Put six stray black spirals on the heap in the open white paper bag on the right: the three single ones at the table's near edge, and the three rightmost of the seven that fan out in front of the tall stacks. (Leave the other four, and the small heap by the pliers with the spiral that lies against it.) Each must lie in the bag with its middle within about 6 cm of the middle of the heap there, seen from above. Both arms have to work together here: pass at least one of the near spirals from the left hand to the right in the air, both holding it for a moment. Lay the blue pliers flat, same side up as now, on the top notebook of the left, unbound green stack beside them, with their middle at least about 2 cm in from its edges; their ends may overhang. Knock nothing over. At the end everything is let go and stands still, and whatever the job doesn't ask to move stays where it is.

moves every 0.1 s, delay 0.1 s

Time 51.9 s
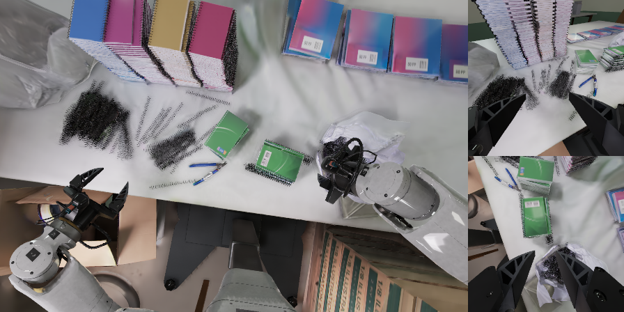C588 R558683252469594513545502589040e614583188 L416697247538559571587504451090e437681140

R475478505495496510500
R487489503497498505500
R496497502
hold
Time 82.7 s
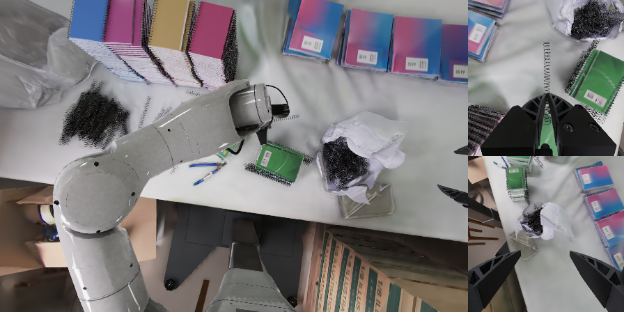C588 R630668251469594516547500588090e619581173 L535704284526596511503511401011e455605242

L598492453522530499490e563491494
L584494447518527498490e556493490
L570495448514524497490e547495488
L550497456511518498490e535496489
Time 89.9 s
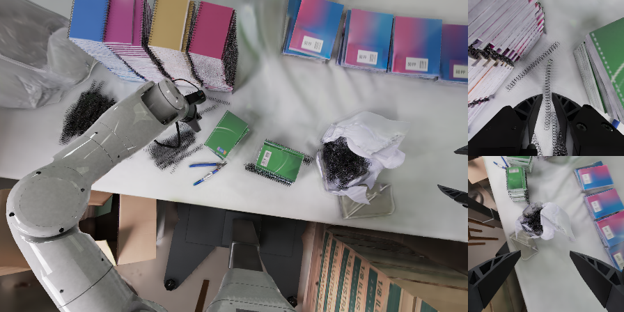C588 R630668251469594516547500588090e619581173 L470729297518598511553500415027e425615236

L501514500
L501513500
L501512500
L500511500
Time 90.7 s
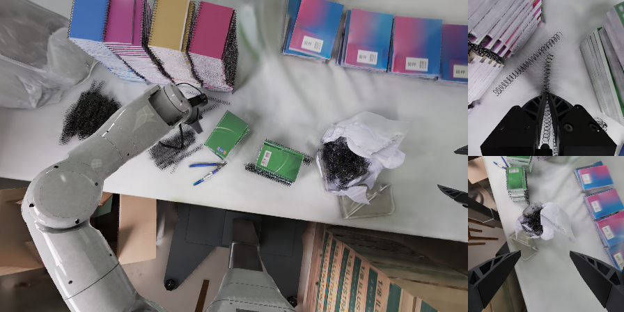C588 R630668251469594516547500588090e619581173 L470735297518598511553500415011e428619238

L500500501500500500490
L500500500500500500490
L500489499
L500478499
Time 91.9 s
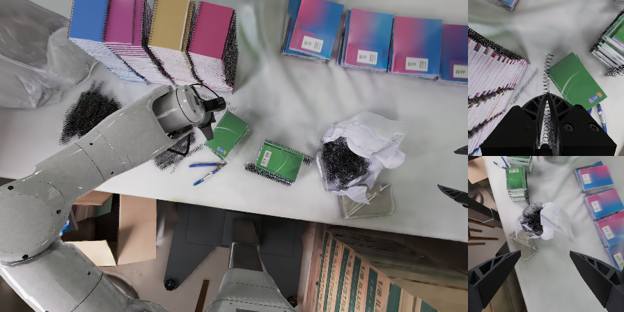C588 R630668251469594516547500588090e619581173 L488705291521596517531509405011e424601232

L531470491506512500490e510478497
L523477493504509500490e510481498
L511488497502504500490
L504495499
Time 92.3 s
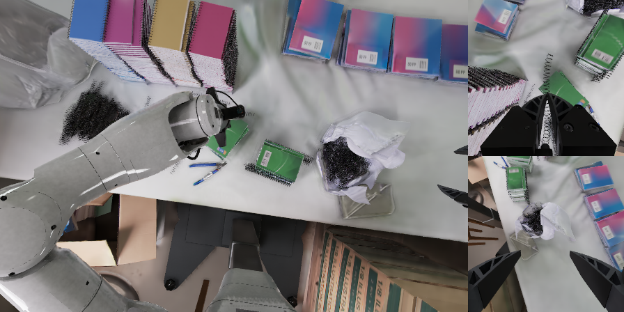C588 R630668251469594516547500588090e619581173 L497696288524595519519515403011e427595232

hold
hold
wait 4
L504500501501502501490e504500502
L516502504503505503490e515500508
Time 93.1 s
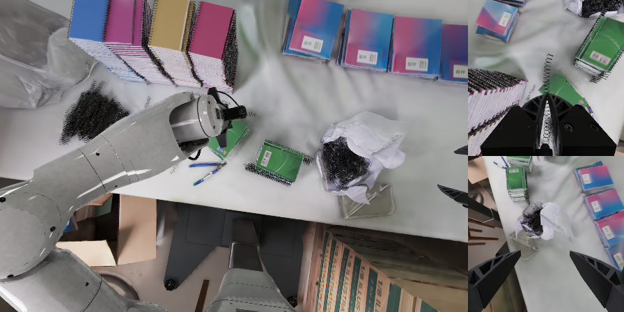C588 R630668251469594516547500588090e619581173 L498695288524595520519515403011e429595233

L534505507506509505490e531501515
L553509505508514506490e546504521
L572513498508518506490e558509522
L589516487509520504490e567514520
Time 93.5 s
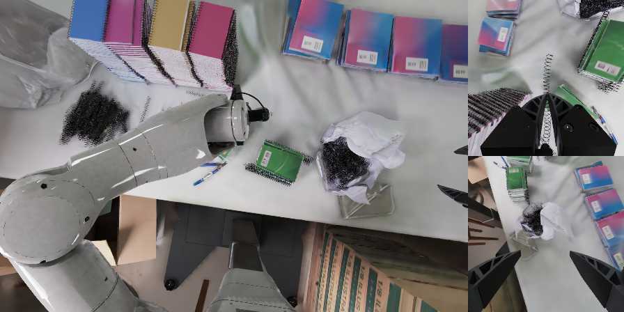C588 R630668251469594516547500588090e619581173 L517697291521594526500527404011e444597238

L602518474509521502490e572519515
L608519458507522500490e573524508
L608517445505522497490e571526501
L599515437503520496490e564525494
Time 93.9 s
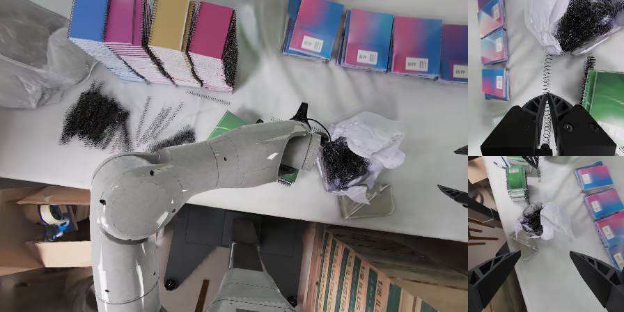C588 R630668251469594516547500588090e619581173 L558703277530591530473538412011e470604242

L584511437502516496490e554523490
L564507446501512496490e541518490
L538504464500508497490e524511493
L515502485500503499490e509505497
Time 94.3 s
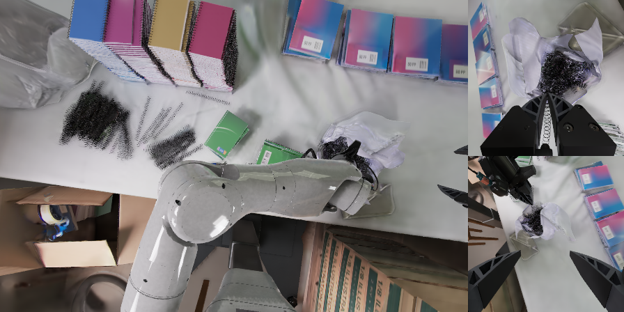C588 R630668251469594516547500588090e619581173 L585706257539588526460542418011e487610239

L504501498
hold
hold
hold
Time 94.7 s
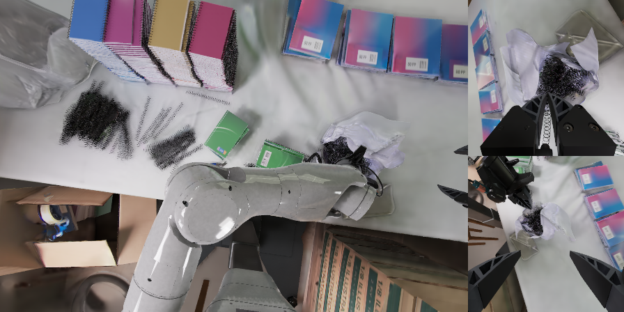C588 R630668251469594516547500588090e619581173 L586706257540588526460542419011e489612239

hold
L502506500
L503512501
L503515500
L502511500
L503511501
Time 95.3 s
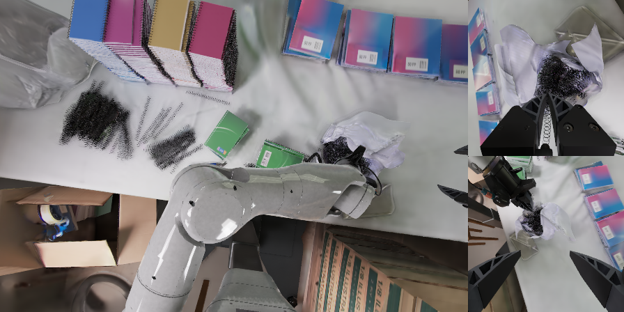C588 R630668251469594516547500588090e619581173 L587710257540588526460542419011e491615238

L504513502
L504516501
L503513500
L502511500
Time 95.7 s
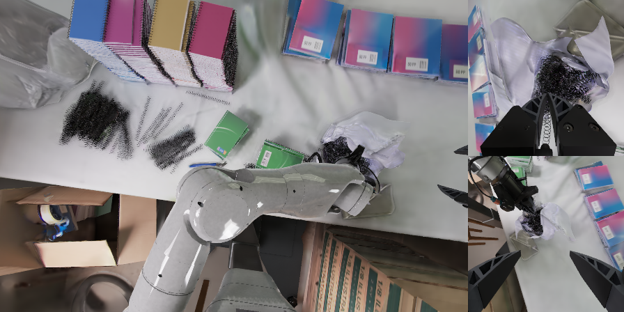C588 R630668251469594516547500588090e619581173 L588715257540588526460542419011e493618238

L502510501
L502511501e500514500
L503512500e500515500
L502508498499500499518
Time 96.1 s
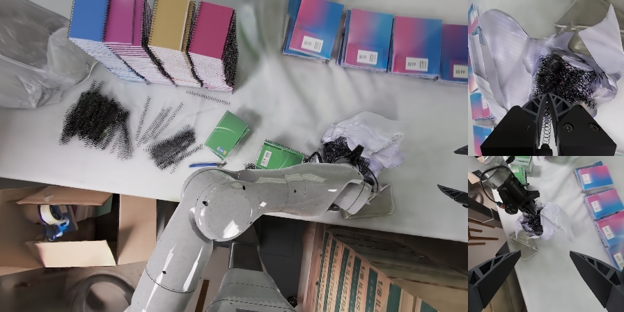C588 R630668251469594516547500588090e619581173 L590719258540588526460542419011e494621237

L500503499500500499518
L499501500500500500514
hold
hold
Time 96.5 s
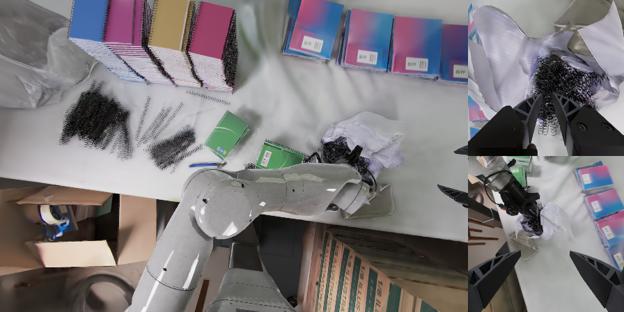C588 R630668251469594516547500588090e619581173 L590720258540588526460543419027e494623237

hold
hold
L496487496
L493475492
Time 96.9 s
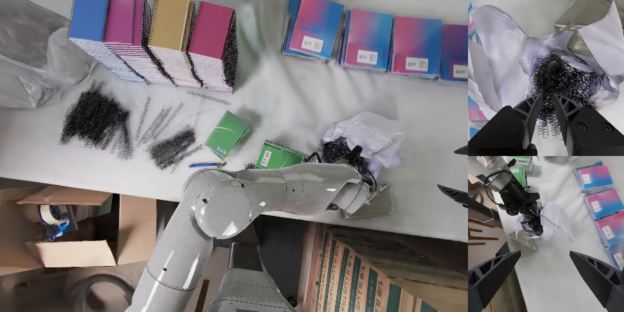C588 R630668251469594516547500588090e619581173 L588717256540588525460542419027e491620238

L486458495501499499500
L478450499502498499500
L470451510503496499500
L465455518503495499500e466459504
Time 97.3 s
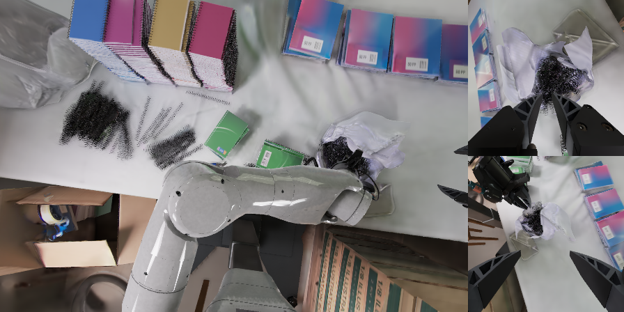C588 R630668251469594516547500588090e619581173 L579700256539588528463543418027e481609241

L461458522503494500500e466457499
L460457526504494500500
L461459525504494500500
L461459523504493500500e466460488
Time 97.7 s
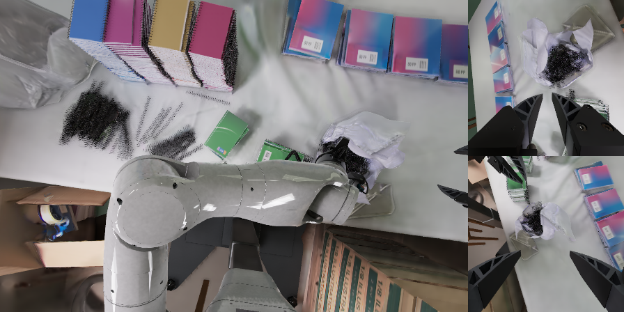C588 R630668251469594516547500588090e619581173 L565686264536587534469546417027e469597240

L468465518503495499500e475461484
L473470518504496500500
L484484510502497500500
L495494503
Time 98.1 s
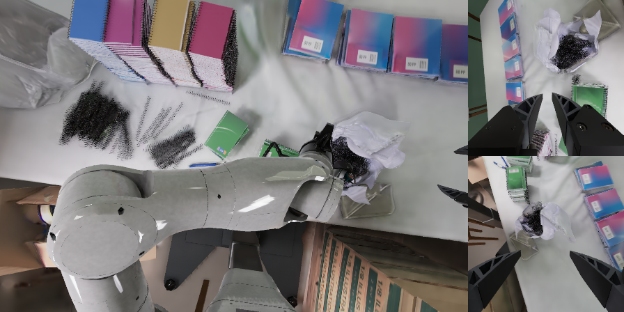C588 R630668251469594516547500588090e619581173 L554676270534585539474549417027e461586236

Le501496498
Le502496498
hold
hold
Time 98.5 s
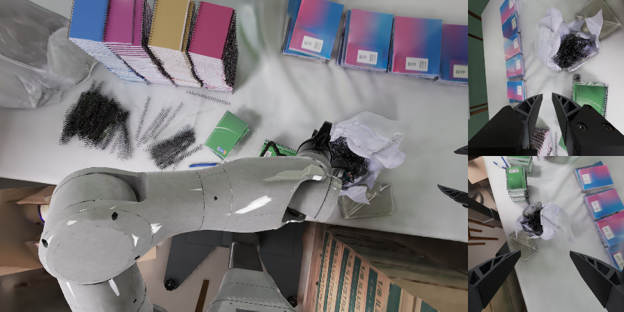C588 R630668251469594516547500588090e619581173 L554675269534585539474549417027e459585236

hold
L494501507e496499499
L478506526502499499500e485499499
L454513549504496498500e470500498
L431521559505495498500e458502496
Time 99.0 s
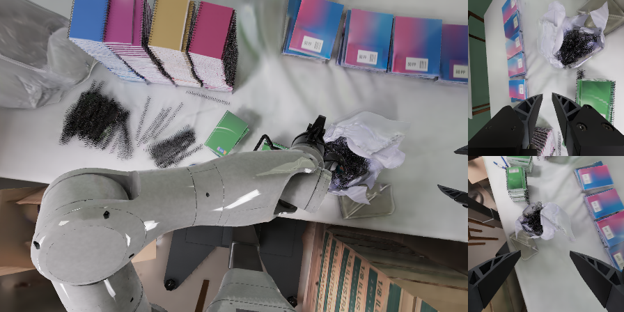C588 R630668251469594516547500588090e619581173 L547678279536583542476552418027e453585235

L415528554504496498500e451504493
L409533540501496499500e450507490
L414533524499497499500e455508489
L431530510497498499500e463507489
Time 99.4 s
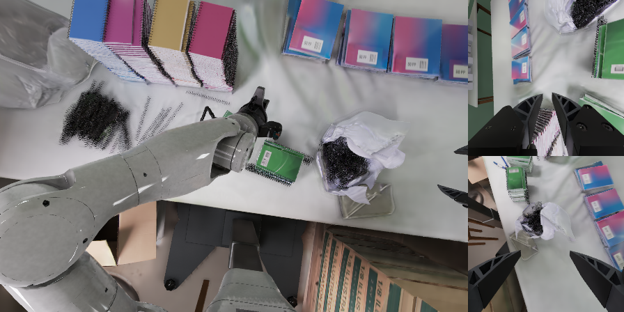C588 R630668251469594516547500588090e619581173 L514690296537580546479556420027e437587233

L455520502497498499500e477505492
L482508500e490502496
L496501500
hold
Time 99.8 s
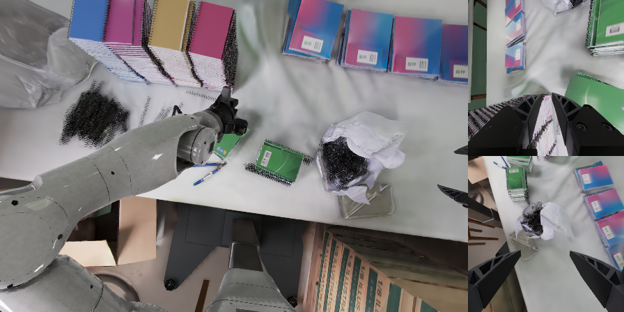C588 R630668251469594516547500588090e619581173 L502695296537581545481554418027e430590231

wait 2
L495507505e500504503
L483528517499501501500e502517510
L464555527498501503500e503533517
L451573524496501505500e504542519
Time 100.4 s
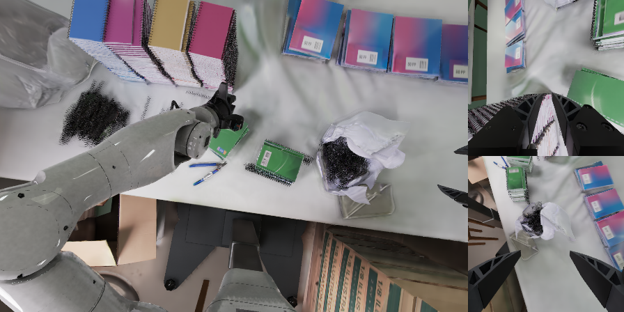C588 R630668251469594516547500588090e619581173 L497704303538581544479554419027e430595233

L449574513495502506500e504541516
L462553504496502505500e503530510
L481526499497501503500e501514504
L496507499
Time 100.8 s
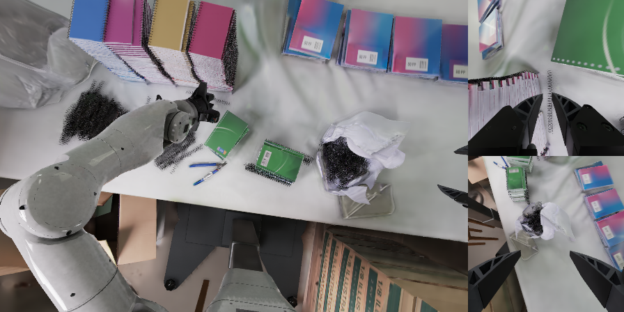C588 R630668251469594516547500588090e619581173 L482725306534586539474548416027e431606238

hold
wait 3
L501506503
L502511506
L503514506
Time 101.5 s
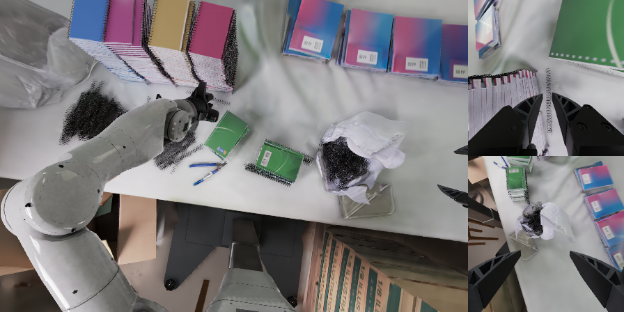C588 R630668251469594516547500588090e619581173 L483727308534586539474548417027e432608239

L502509503
L502509503
L502511506501499500500
L502509504
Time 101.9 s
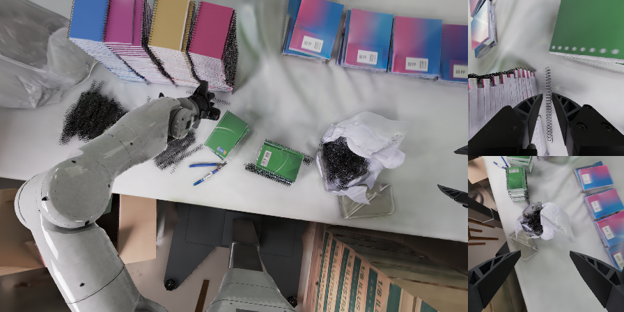C588 R630668251469594516547500588090e619581173 L484731310534586539474549417027e435612240

L502508503
L501508505
L502509503500500499491
L502510501500500500491
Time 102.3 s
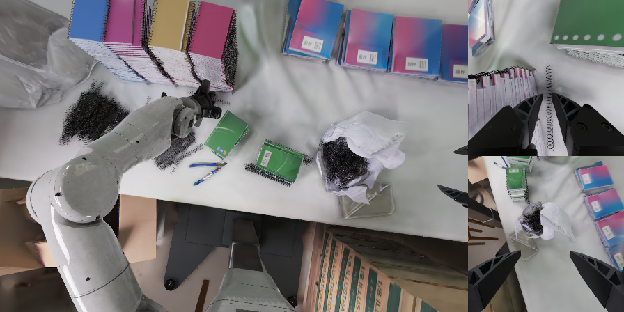C588 R630668251469594516547500588090e619581173 L484734311534585540474549417022e436615241

L501506500500500500494
L500503499
L499503498499500500481
L499503498499500500481
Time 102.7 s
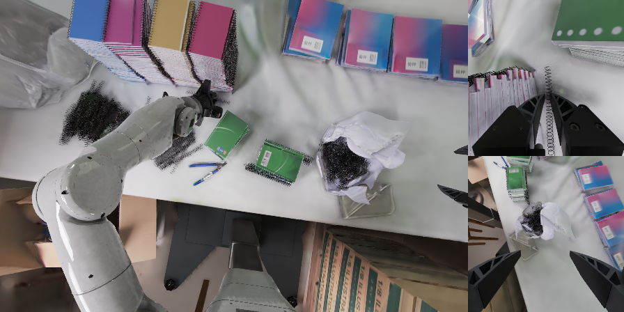C588 R630668251469594516547500588090e619581173 L485735312534585540474549417011e437616242

L499502498500499500490
L499502498500499500490
L499502498499500500490
L496493494
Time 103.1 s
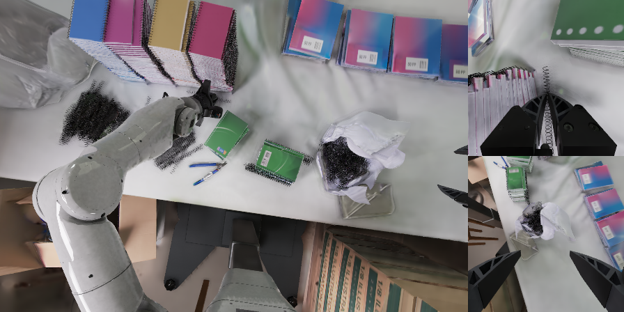C588 R630668251469594516547500588090e619581173 L485735311534585539475549417011e435614241

L492484490
L487469488
L485458489
L484453488
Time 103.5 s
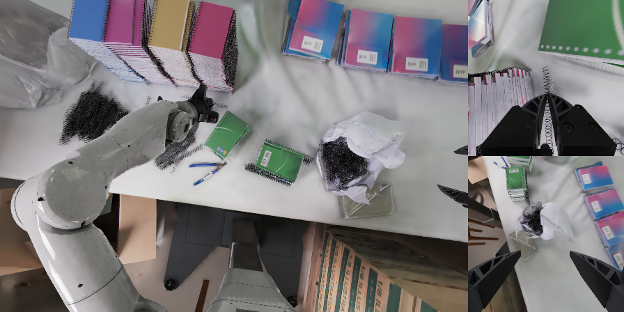C588 R630668251469594516547500588090e619581173 L479724304534586538474547416011e429606236

L484453488
L487461491
L490468495
L495482499
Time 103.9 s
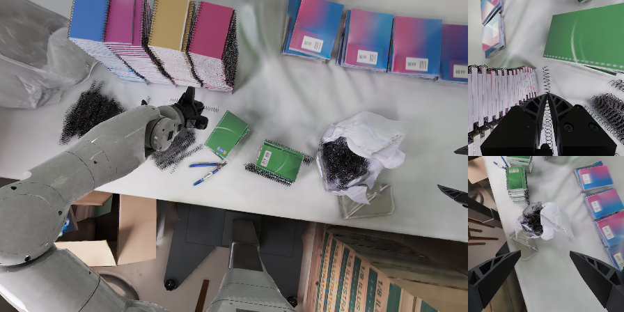C588 R630668251469594516547500588090e619581173 L475713299534586538474547416011e423598230

L499491503
L500497502
L500497502
L500497503
L500497503
L500498502
L500498502
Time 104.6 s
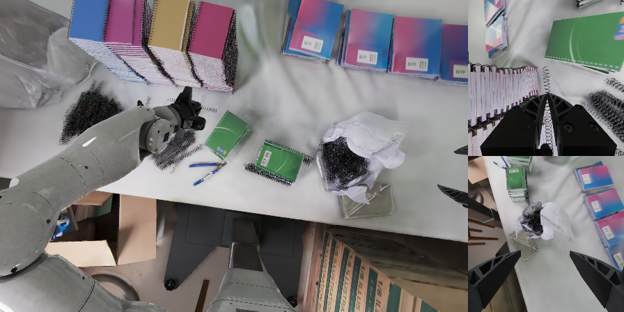C588 R630668251469594516547500588090e619581173 L474711299534586539475548416011e421596228

hold
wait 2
L506499502501500501490e504500503
L524497507503502502490e514500509
L553495510504504502490e528502518
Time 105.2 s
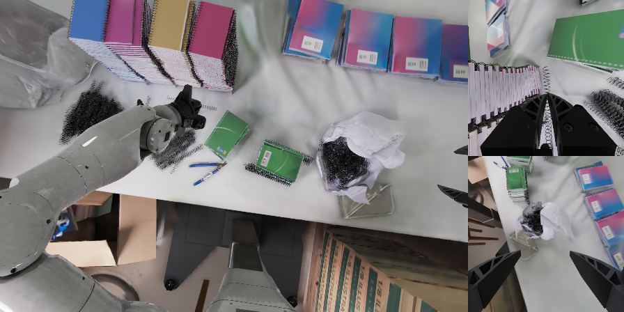C588 R630668251469594516547500588090e619581173 L477710301533585541474550418011e425596231

L580496508504506501490e542506525
L606497497504508500490e554512528
L626501478503509498490e562518527
L638503455500510496490e568524523
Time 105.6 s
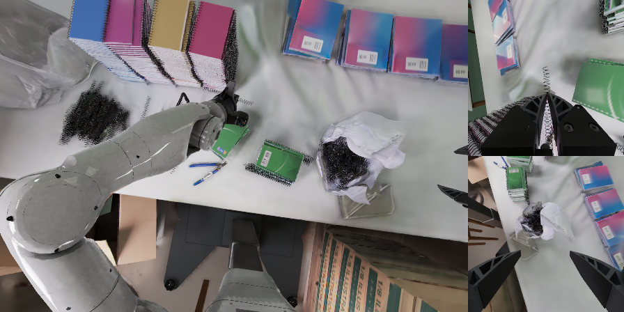C588 R630668251469594516547500588090e619581173 L523707300537582544467556424011e446601240

L639504433497510495490e570528516
L631501416494510493490e567531509
L614499407492509493490e561530502
L592496411491507494490e552527497
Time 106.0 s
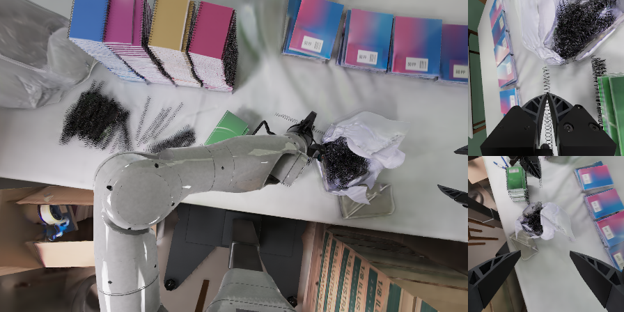C588 R630668251469594516547500588090e619581173 L571706269548581534463554424011e469610244

L568494425492505496490e540522495
L539495453494503497490e524514496
L517498479497502498490e509506498
L504501496
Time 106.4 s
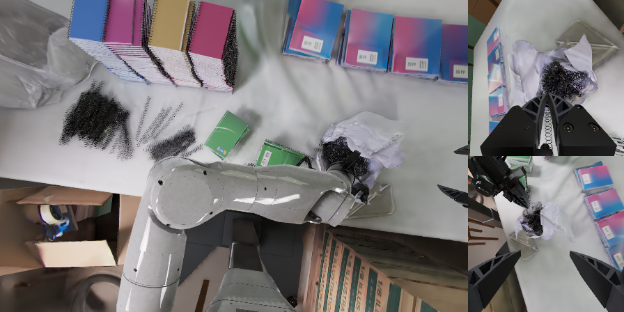C588 R630668251469594516547500588090e619581173 L585704254552581527462550422011e479616243

hold
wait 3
L504505499
L507509500
L508513500
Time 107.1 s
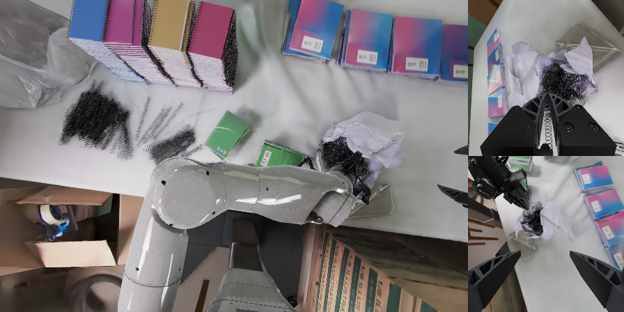C588 R630668251469594516547500588090e619581173 L586706254552581527462550422011e481617242

L508513500
L508513499
L508514499
L507514499
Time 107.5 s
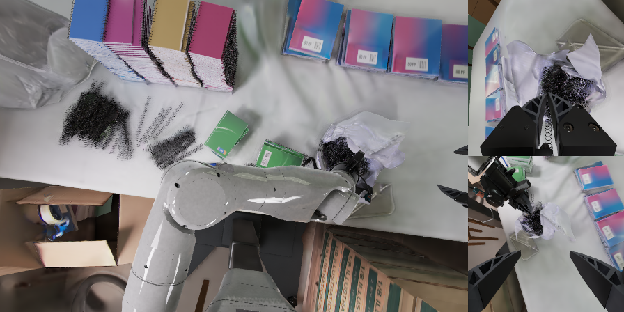C588 R630668251469594516547500588090e619581173 L590710254552581527462551423011e485621241

L507514499
L505509499
L504509499
L505510500
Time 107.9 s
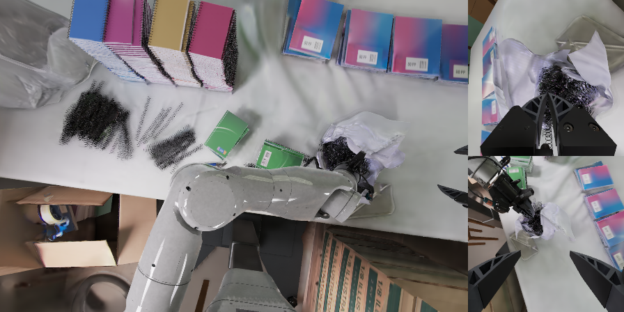C588 R630668251469594516547500588090e619581173 L593714255552581527462551423011e488624240

L506512499
L507512499
L504508499499500501518
L500504498499500501518
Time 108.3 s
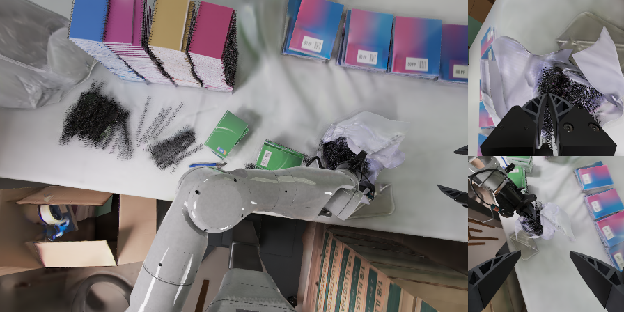C588 R630668251469594516547500588090e619581173 L595718255552581527462550422013e490626239

L499501499500500500514
hold
hold
hold
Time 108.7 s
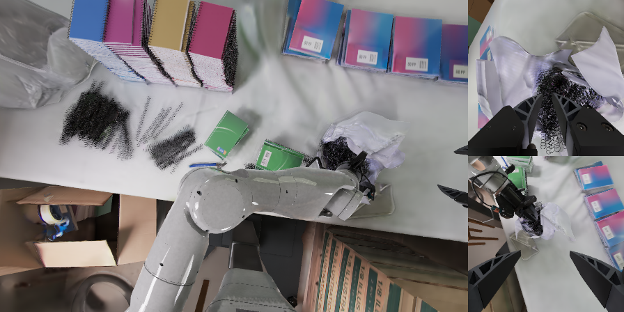C588 R630668251469594516547500588090e619581173 L595718255552581527462550422027e491626239

hold
L496488496
L493476492
L490457491499499500500
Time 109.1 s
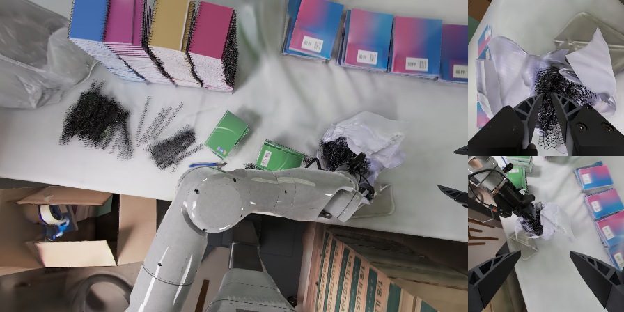C588 R630668251469594516547500588090e619581173 L593714252551582527462549422027e488623240

L485449492498497500500
L486452497496495500500
L487462500494494501500
L493479501496496500500
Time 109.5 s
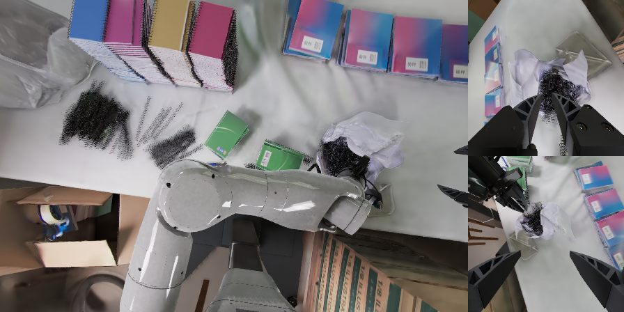C588 R630668251469594516547500588090e619581173 L587697250547585524466543416027e482615242

L500491502
Le502495499
Le502495499
L501498501
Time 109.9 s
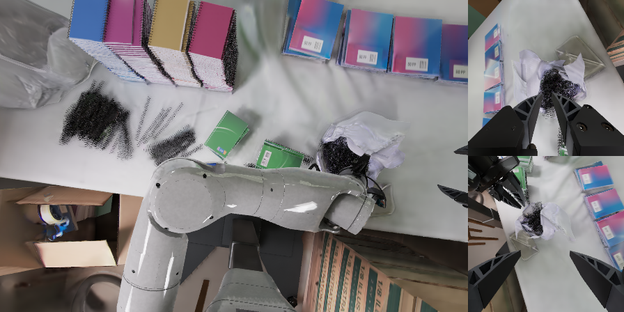C588 R630668251469594516547500588090e619581173 L586695250548585524467542415027e481613242

L501499501
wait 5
L495501504501500501500e498498500
L482504516502499503500e490494502
L463507531502497505500e478490504
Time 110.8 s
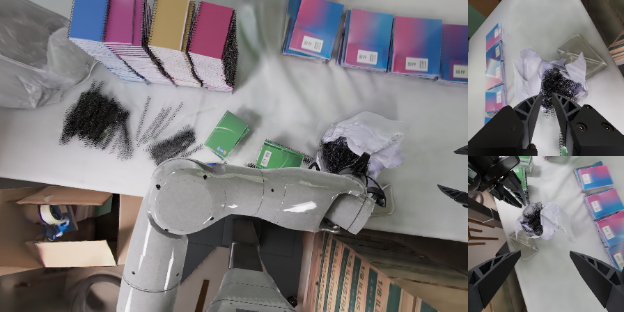C588 R630668251469594516547500588090e619581173 L584696252547585525467543416027e478611242

L443509546502494506500e466486505
L425509554502492508500e455482504
L408509557501491509500e447479501
L395508553499489509500e440478496
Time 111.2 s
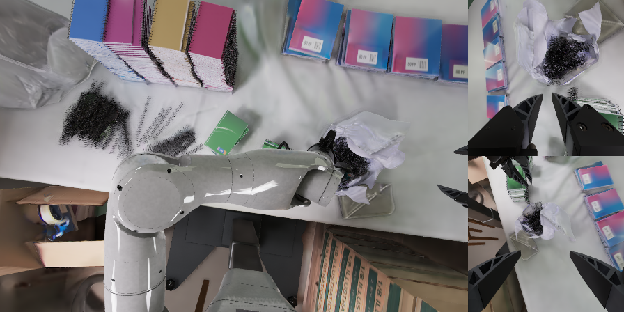C588 R630668251469594516547500588090e619581173 L556700271535589530470541414027e462605243

L384507544497487509500e434479489
L382506529495487507500e431481482
L383506512492486505500e430485475
L391507495490486502500e432490469
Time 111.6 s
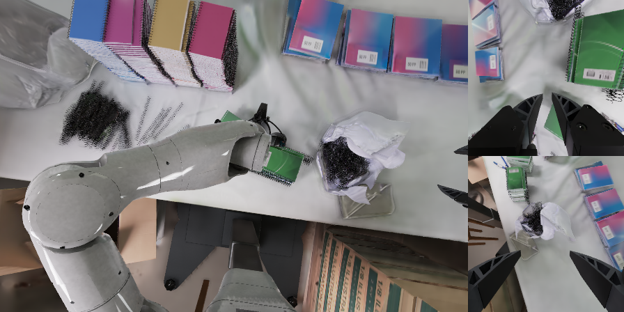C588 R630668251469594516547500588090e619581173 L510704283520594528482532407027e437598237

L405509479488487499500e436496464
L421511466487488497500e441502461
L441510459487489494500e448507461
L459510455488491492500e456511462
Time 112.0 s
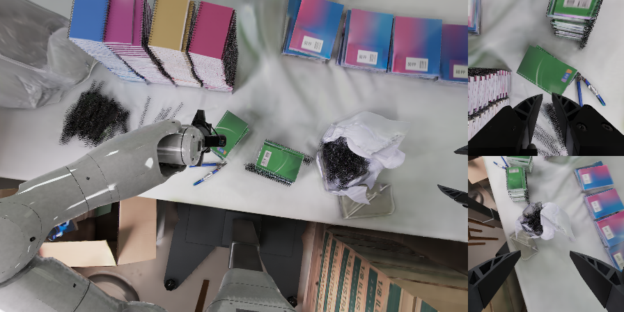C588 R630668251469594516547500588090e619581173 L477709271520597514498515401027e414598223

L474508457489493491500e464513465
L486506462491495492500e473513471
L494504472493497493500e481511479
L499502482496498495500e489507487
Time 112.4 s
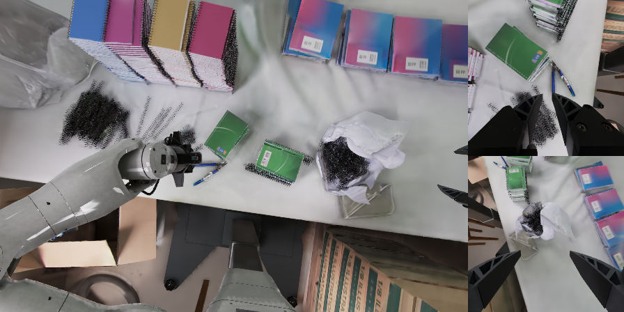C588 R630668251469594516547500588090e619581173 L470712256530595503506501400027e403602212

L500501493e495503494
L501500498
hold
hold
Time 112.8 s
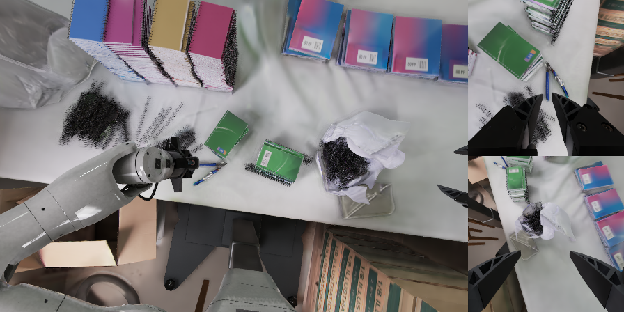C588 R630668251469594516547500588090e619581173 L470712254531595502507500400027e402603211

hold
L502504500e503500505
L506516502500500501500e510501516
L511531503e519505529
L517542499499500501500e524511535
L518542494e524515532
